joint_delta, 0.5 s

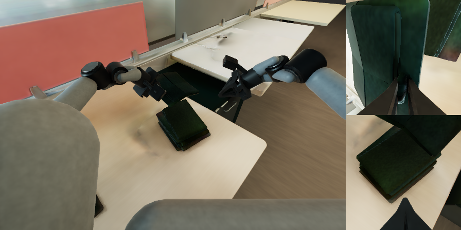R joints -22 52 -12 -126 17 45 -66, 525 -107 196, 16 69 -71, 97 -22 1, 0. L joints -25 48 -15 -109 -28 -31 -65, 573 125 179, 36 -51 -78, -46 64 -62, 11. Torso joints 559. Base. Camera 65 62 546, 71 2 -70, 1 -100 -2

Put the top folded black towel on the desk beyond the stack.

L465461526655475440517489
